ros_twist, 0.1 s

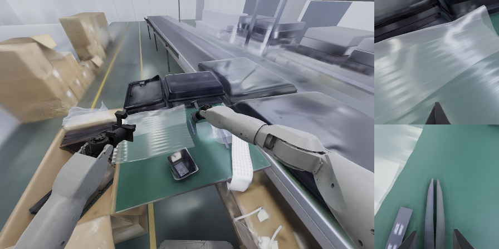R 841 11 28, 56 31 -77, 49 -87 1, 30. L 602 340 180, 88 -22 -43, -24 -97 -1, 0. Base. Camera 158 58 656, 70 1 -72, 1 -100 0

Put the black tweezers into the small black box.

right_twist: {linear: {x: 0.007, y: -0.002, z: -0.002}, angular: {x: 0.00, y: 0.00, z: 0.00}}
right_gripper: {position: 0.031}
left_twist: {linear: {x: 0.000, y: 0.000, z: 0.000}, angular: {x: 0.00, y: 0.00, z: 0.00}}
left_gripper: {position: 0.000}
cmd_vel: {linear: {x: 0.000, y: 0.000}, angular: {z: 0.00}}
